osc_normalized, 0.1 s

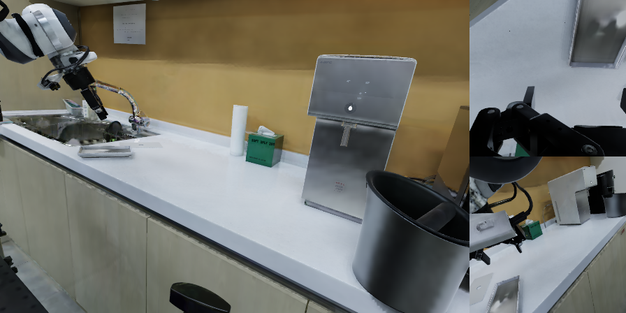R 523 359 148, 39 -30 -87, 53 84 -5, 88. Camera 45 -467 310, 82 50 -28, 55 -83 11

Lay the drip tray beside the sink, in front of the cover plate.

[0.000, 0.001, 0.003, 0.000, 0.000, 0.000, -1.00]
